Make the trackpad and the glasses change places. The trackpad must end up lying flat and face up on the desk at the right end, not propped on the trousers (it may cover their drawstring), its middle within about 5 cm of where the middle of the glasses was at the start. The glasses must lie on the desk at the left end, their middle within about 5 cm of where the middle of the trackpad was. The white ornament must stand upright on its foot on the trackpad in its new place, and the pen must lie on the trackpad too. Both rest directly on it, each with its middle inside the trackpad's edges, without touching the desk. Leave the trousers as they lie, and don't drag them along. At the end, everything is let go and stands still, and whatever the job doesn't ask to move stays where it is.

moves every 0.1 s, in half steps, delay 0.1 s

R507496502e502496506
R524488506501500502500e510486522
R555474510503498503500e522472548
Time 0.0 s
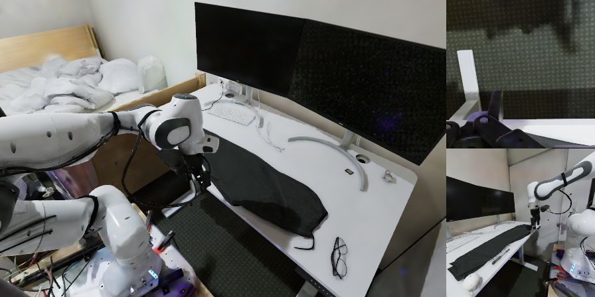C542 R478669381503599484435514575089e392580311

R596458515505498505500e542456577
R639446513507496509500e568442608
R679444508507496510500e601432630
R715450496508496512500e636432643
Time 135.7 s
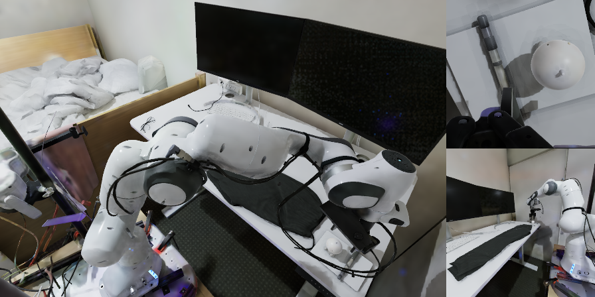C542 R596672334501600500458501591074e477587337

R478412494
R480438495
R482462495
R484484496
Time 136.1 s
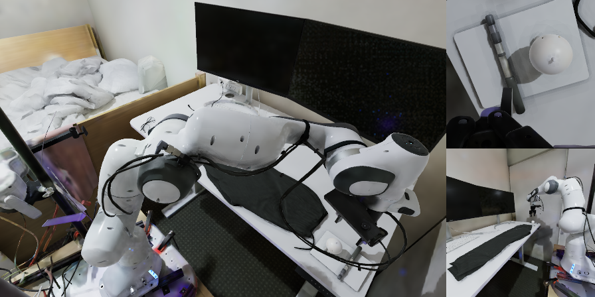C542 R595662334501600500458501591074e475585337

R484494496
R485496498
R485496498
R487496497
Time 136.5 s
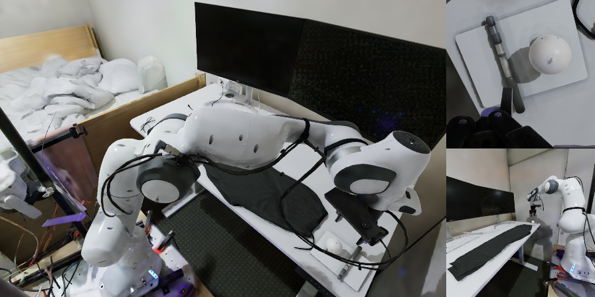C542 R595662334500600500458500591074e475585337

R489494499
R491496498
R493496498
R494500500
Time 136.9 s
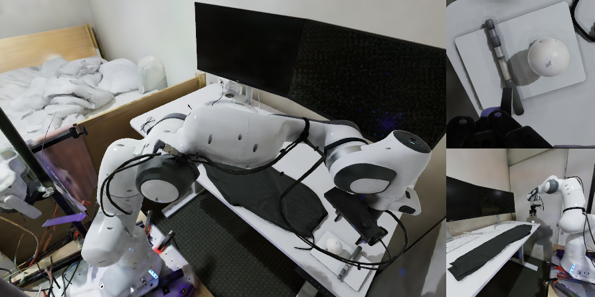C542 R594661333500600500458500591074e474584337

R496502499
R496502501
hold
hold
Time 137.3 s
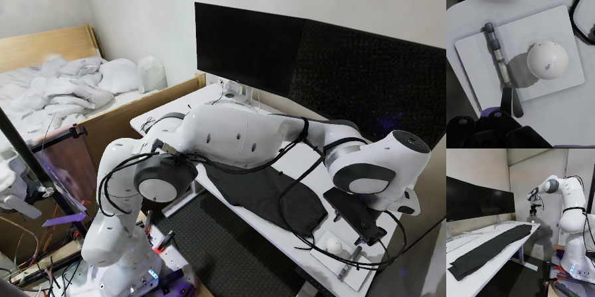C542 R593661333499600500458500591074e474584337

hold
hold
R504500501
R504500501
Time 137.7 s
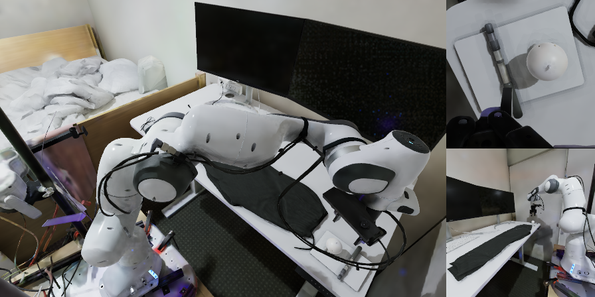C542 R593661333499600500458500591074e474584337

R504500501
hold
hold
hold
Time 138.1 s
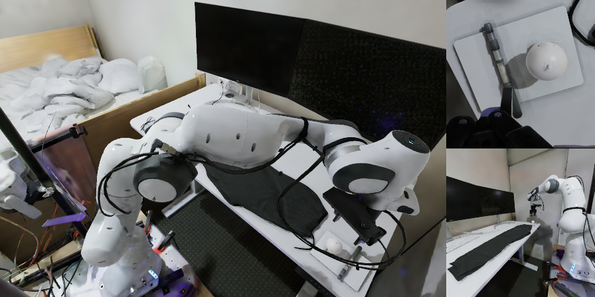C542 R593661333499600500458500591074e474584337

hold
hold
hold
hold
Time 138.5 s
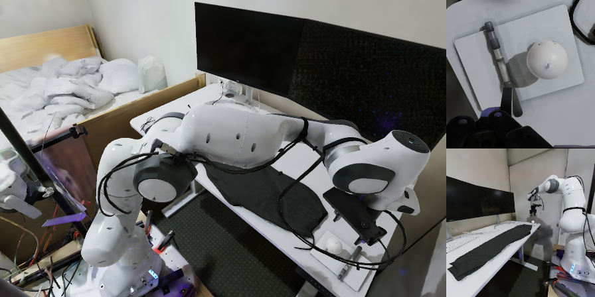C542 R593661333500600500458500591074e474584337

hold
hold
hold
hold
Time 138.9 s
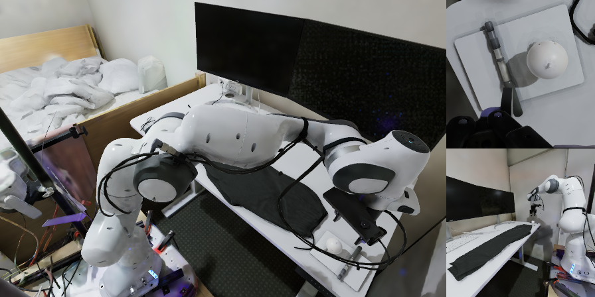C542 R593661333500600500458500591074e474584337

done
